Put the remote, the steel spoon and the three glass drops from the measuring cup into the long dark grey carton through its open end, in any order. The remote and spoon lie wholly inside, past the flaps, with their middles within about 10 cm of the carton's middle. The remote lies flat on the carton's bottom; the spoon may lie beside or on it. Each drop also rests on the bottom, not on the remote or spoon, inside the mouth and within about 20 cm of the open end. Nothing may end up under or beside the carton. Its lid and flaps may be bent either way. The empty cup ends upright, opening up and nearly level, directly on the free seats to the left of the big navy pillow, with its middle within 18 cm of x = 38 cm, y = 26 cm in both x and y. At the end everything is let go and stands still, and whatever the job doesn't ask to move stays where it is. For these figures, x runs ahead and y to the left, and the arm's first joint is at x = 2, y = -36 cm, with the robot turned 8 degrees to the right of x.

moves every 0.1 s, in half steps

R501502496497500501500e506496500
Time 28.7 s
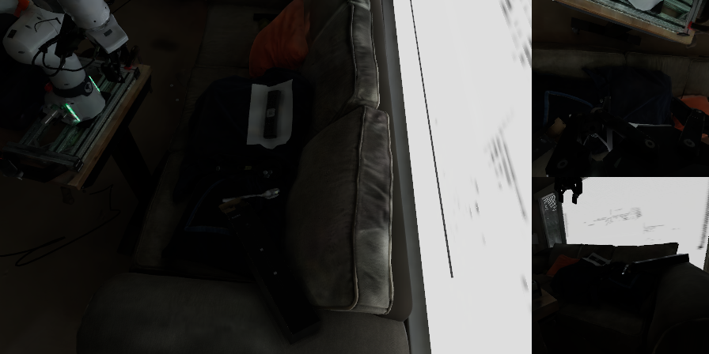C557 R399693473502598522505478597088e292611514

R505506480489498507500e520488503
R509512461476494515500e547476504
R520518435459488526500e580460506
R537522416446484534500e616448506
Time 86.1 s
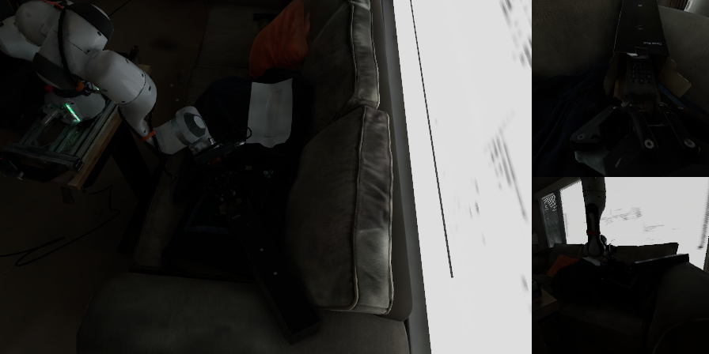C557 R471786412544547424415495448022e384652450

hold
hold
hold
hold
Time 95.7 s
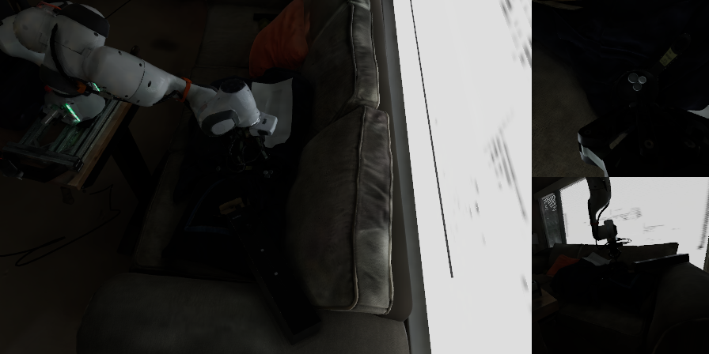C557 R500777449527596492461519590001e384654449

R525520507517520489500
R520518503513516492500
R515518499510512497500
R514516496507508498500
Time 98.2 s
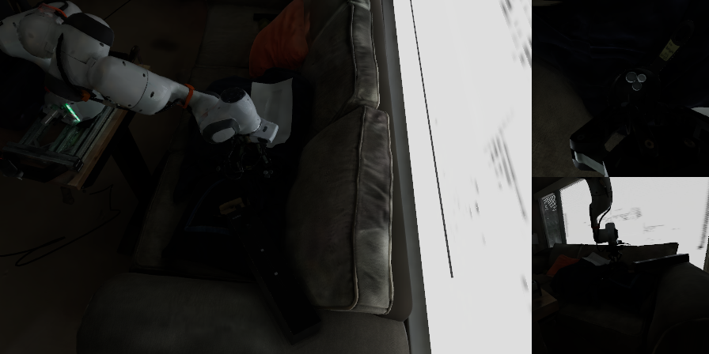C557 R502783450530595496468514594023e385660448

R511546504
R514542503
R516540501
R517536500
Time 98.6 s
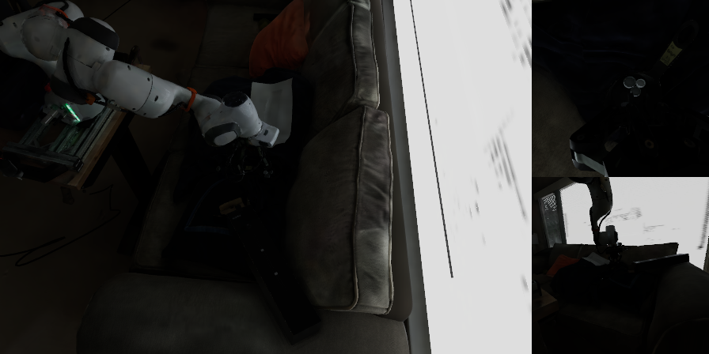C557 R502787450528596496468513594023e387663448

R518534498
R515526499
R515526499
R513526498
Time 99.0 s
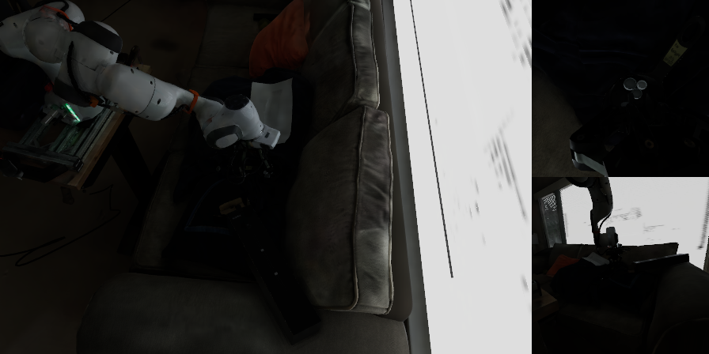C557 R503790450528596497469513594023e388665448

R514528496
R513528498
R513524498
R511520499
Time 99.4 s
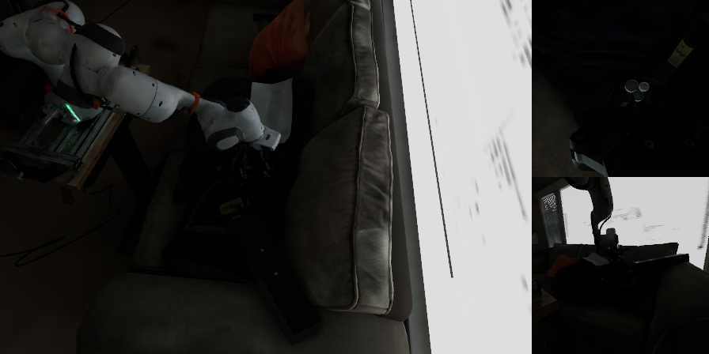C557 R504792450528596496469513594023e389667449

R511516499
R508514501
R508514501
R508512501
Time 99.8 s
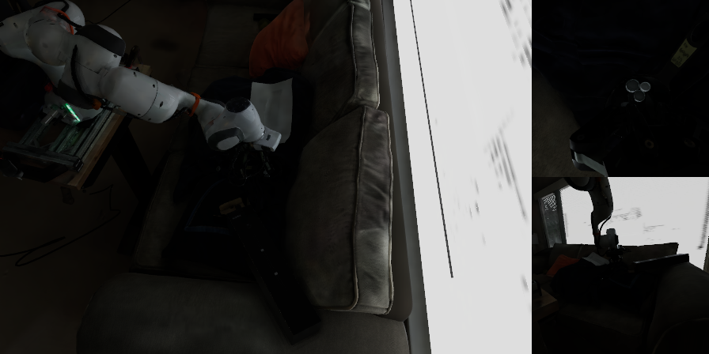C557 R505792450529596496469513594023e389668449

R506512502
R506508502
R504506501
R501504503
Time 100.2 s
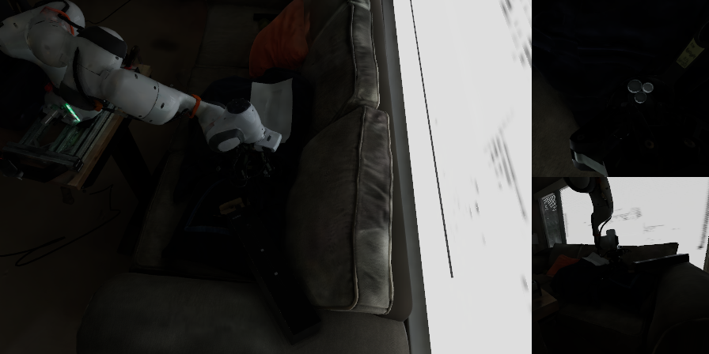C557 R505793450530595495468514594023e390669449

R501502504
R501502504
R501502504
R501502504
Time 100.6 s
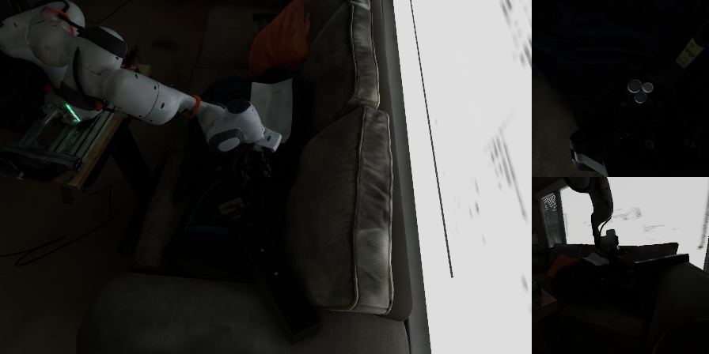C557 R505794450530595495469514594023e390669449

R501500504
R501500504
R501500504
R501500504
R499500504502498501477
R499500504502498501477
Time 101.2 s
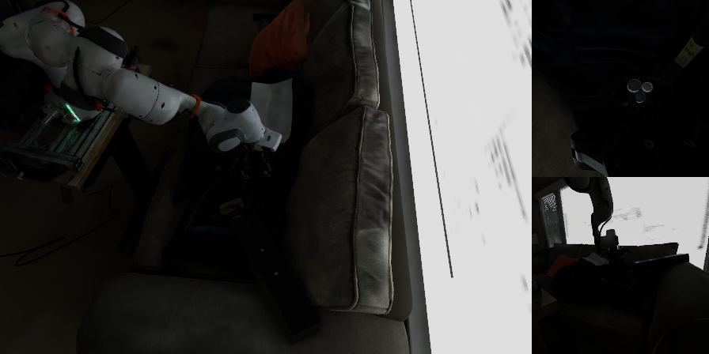C557 R505794450530595495469514594019e390669449

R499500504502500501480
R496498499502500501484
R496498499502500501484
R496498499502500501484
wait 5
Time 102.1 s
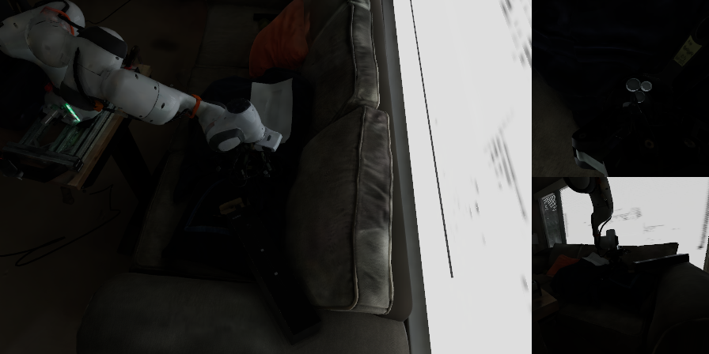C557 R506794450530595496469514594017e390670449

hold
hold
hold
hold
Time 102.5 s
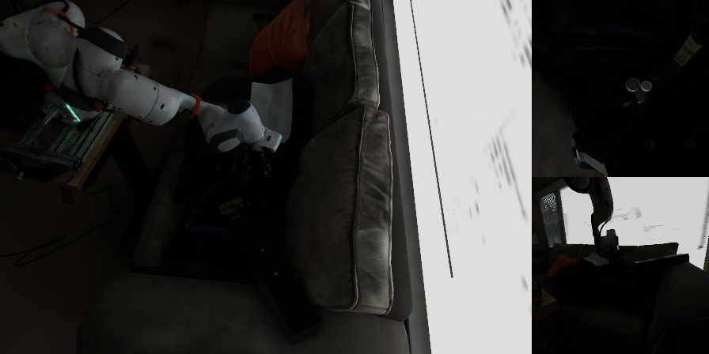C557 R506794450530595496469513594017e389670449

hold
hold
R492480499
R488460498
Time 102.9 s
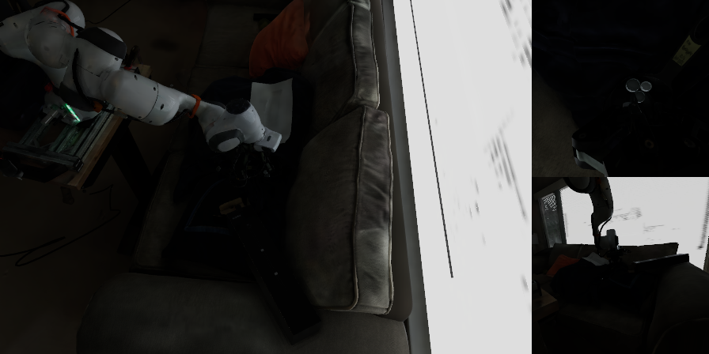C557 R505793451530595497469513594017e389669448

R480432497494494504490
R473408493487488506490
R463396485479478512490
R454392480473468516490
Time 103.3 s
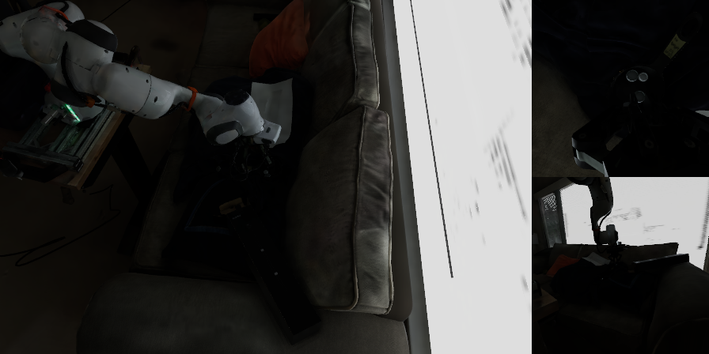C557 R504783451529596496461515591017e386663447

R448412472469462521490
R448432467469460523490
R450454462471460524490
R455466459471458524490
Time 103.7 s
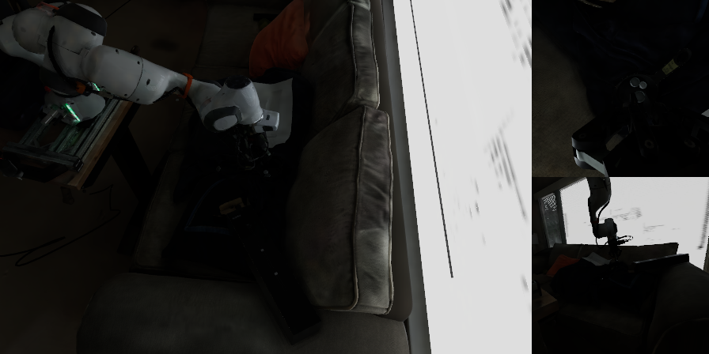C557 R499775448521597489444521580017e384654448

R458472456473458524490
R461474453471458524490
R464474452471458524490
R466474450469458523490
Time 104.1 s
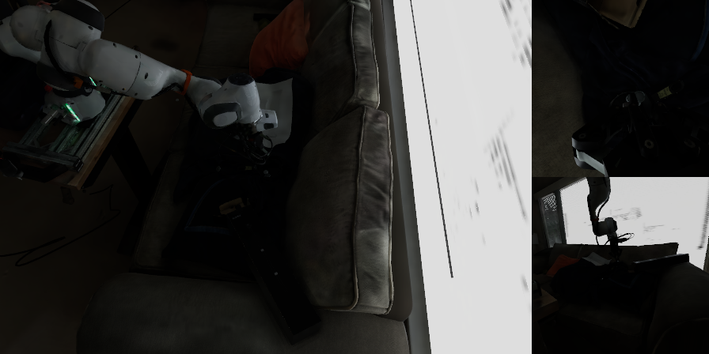C557 R492774442511598482423520560017e383651449

R469472449467458522490
R471472448467458522490
R473472449466456520490
R474474447464456519490
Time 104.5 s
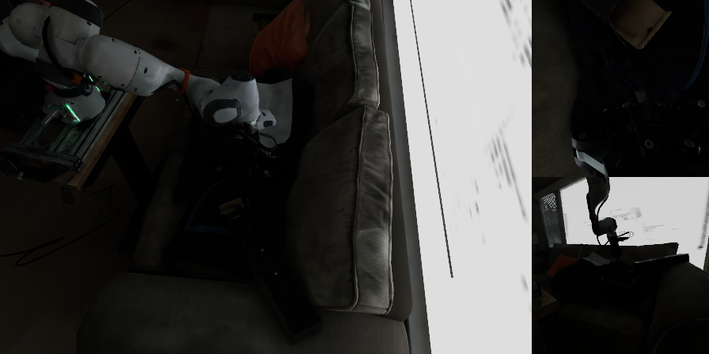C557 R488773438505596474411516542017e383649450

R473474444463456517490
R471474443463456515490
R471474443462454512490
R471474443462454512490
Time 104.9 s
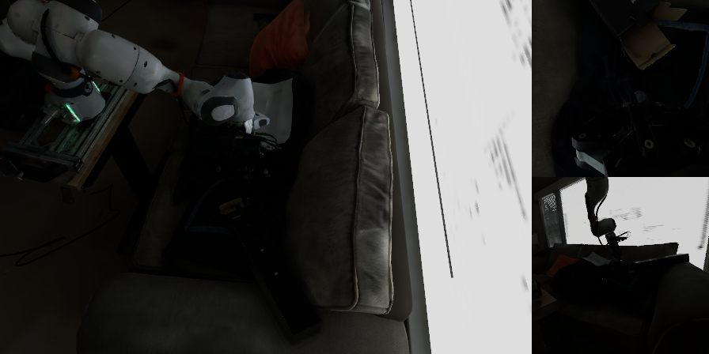C557 R482773432505592461402511514017e382646451

R472476446463452509490
R473476449464452507490
R476478452465452503490
R475478456466450501490
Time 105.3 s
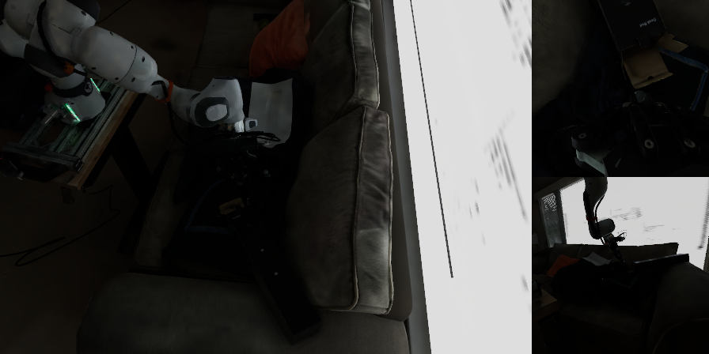C557 R477774425511585449401506489017e380643452

R476478458468450500490
R476478460469450498490
R476478460472450497490
R475478462472452497490
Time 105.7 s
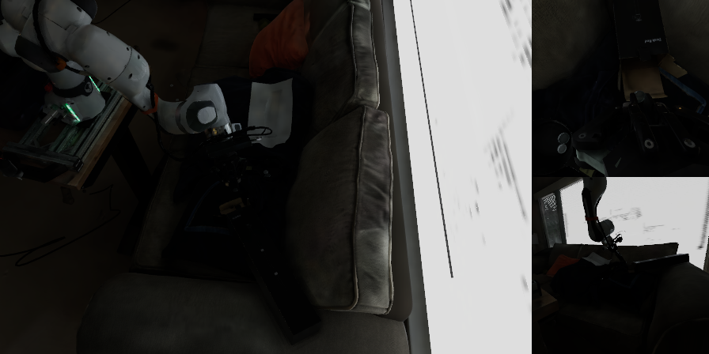C557 R473775419524577441407500462017e378640452

R475482462474452495490
R478486461474452495490
R492504451479460495490
R507518441483468494490
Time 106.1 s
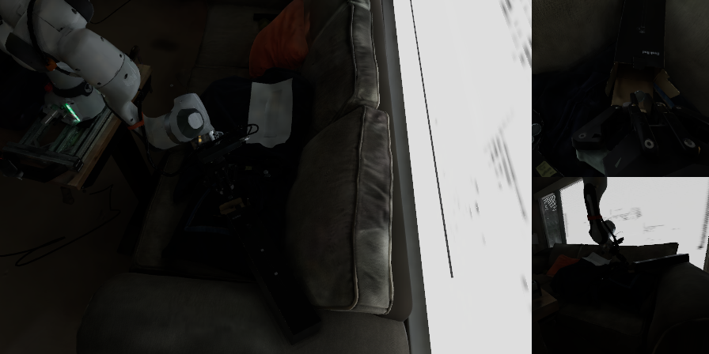C557 R469776412537570438419492442017e376640450

R516518453489478494490
R534526457496486494490
R543530462500492494490
R548530464503496492490
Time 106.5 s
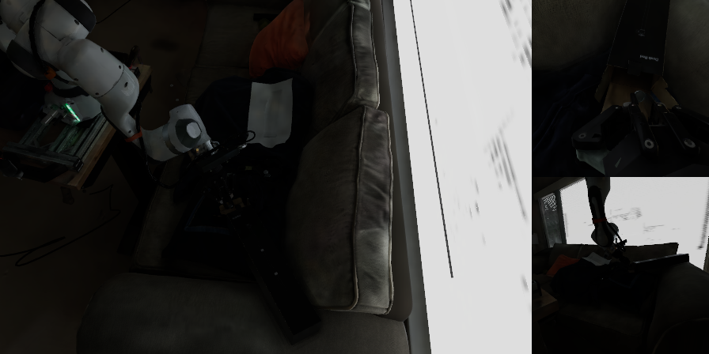C557 R470780406541567438422490438017e376644448

R545530467502496494490
R541524472499496496490
R538520475499494496490
R537514479499494496490
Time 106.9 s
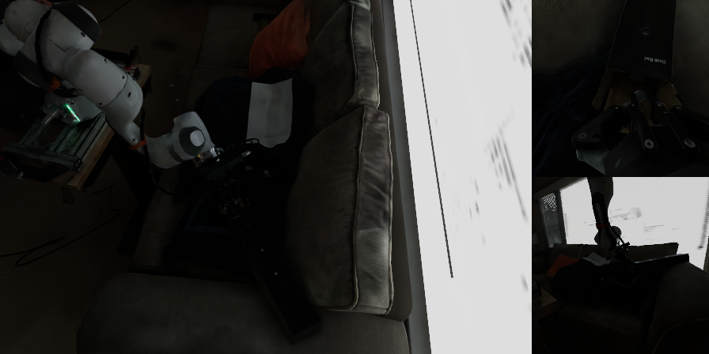C557 R473784403541567438422491438017e377649446

R534510480499494496490
R532508479499494496490
R532508479499494496490
R530508481499496496490
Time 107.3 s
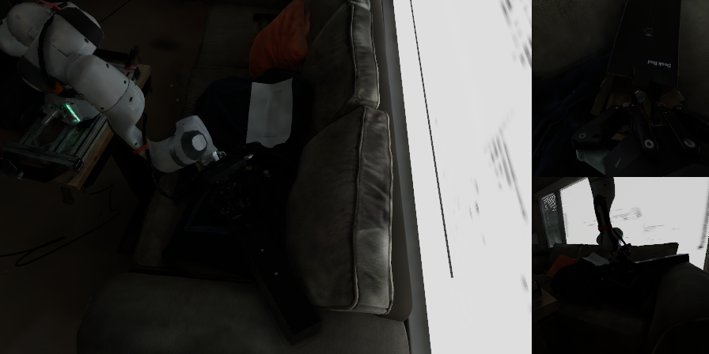C557 R475786401541567439422491438017e378652445

R526506486
R524502491
R521500494499494497490
R519498494499494497490
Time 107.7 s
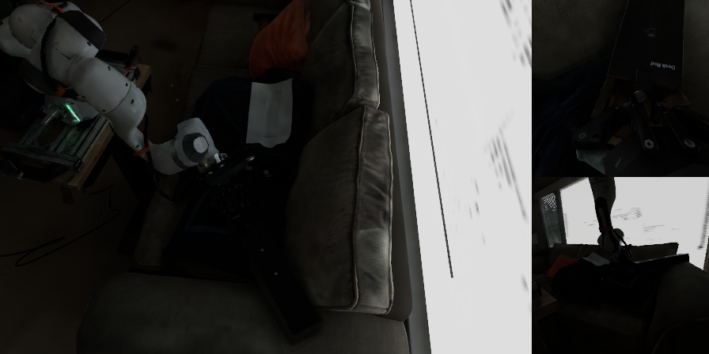C557 R476786400542567439423491437017e379653445

R516496495
R512498496
R505500498
hold
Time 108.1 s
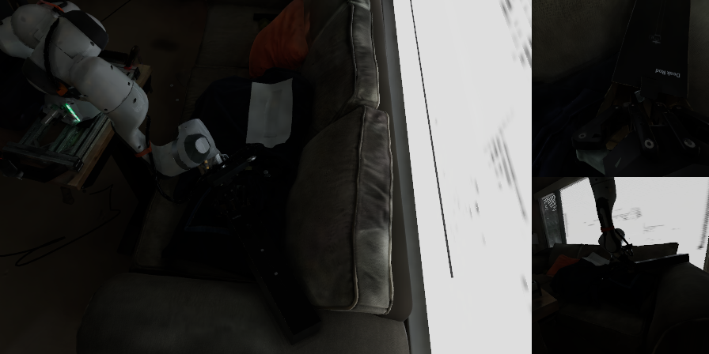C557 R478786399544566439424491436017e380654446

hold
hold
hold
hold
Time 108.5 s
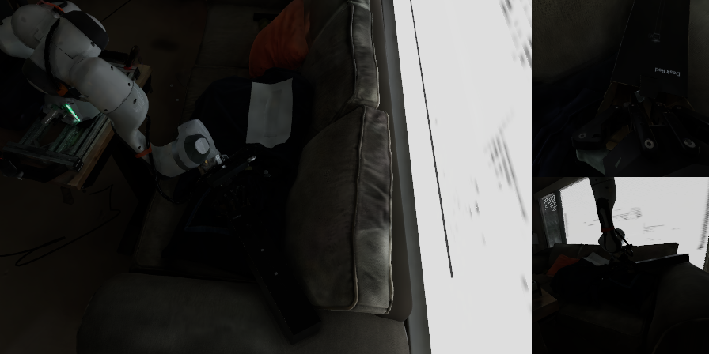C557 R478786399544566439423492436017e380654446

hold
R499498502500500500514
R499498502500500500510
R499496504500500500510
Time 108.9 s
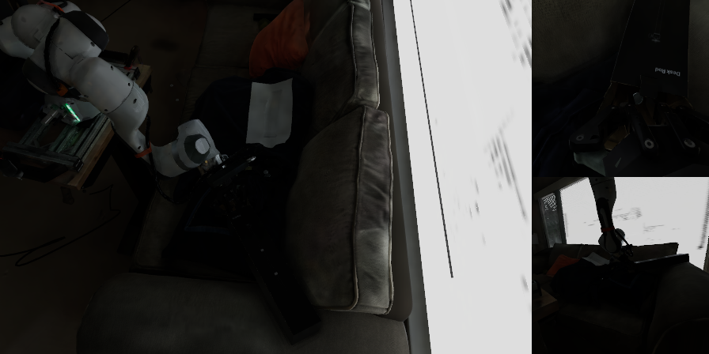C557 R478786399544566439423492436027e380654446

R499496504
R493490508
R488486515499500497500
R487490521492498493500
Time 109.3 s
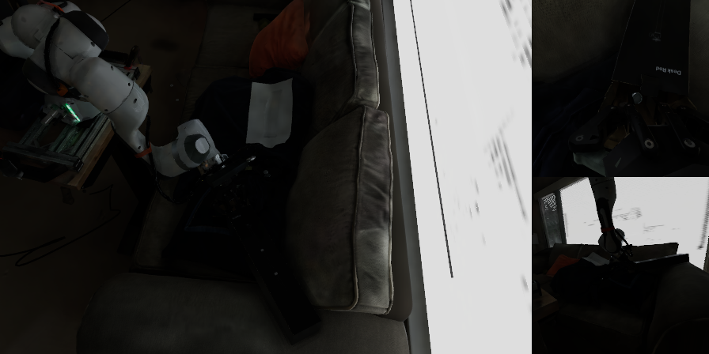C557 R478787400545566440424493436027e380654446

R486494523485496488500
R485494520481498487500
R487496519481498487500
R492496518482498485500
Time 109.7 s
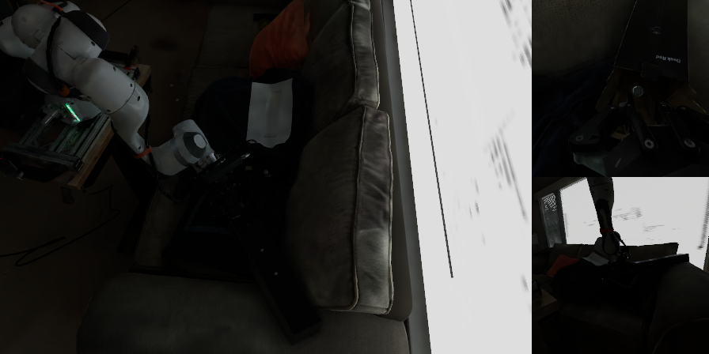C557 R477788402550559436425492434027e381654446

R494500517482498485500
R495500515483498488500e515502512
R494500511488500492500e513500511
R495500509493500496500
